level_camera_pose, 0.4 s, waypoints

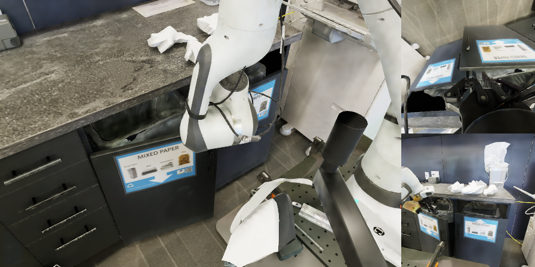R 17 697 728, -16 87 47, -96 -2 -29, 24. Camera 581, 0 71 70, 100 0 0
R504674432484587547404498471024

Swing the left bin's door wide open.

R489681446476584549410500456000
